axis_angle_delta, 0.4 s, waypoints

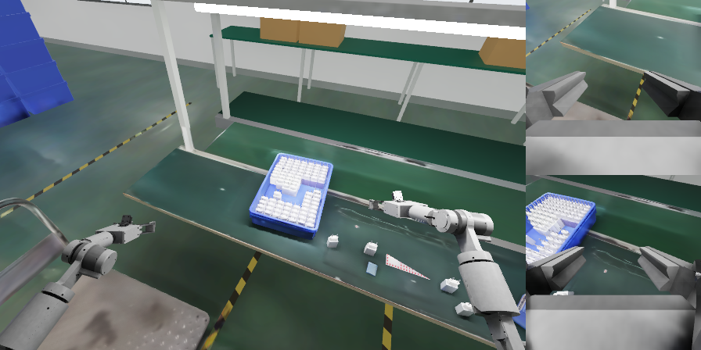R 748 -455 222, 75 -1 -66, 0 -100 1, 74. L 689 473 161, 74 -1 -67, -1 -100 0, 74. Base. Camera 105 -1 956, 74 1 -68, 1 -100 0

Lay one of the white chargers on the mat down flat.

right position: 0.0 0.0 0.0; rotation: 0.81 0.03 -0.58 0.1
left position: 0.0 0.0 0.0
base: 1.8 -0.7 1.6
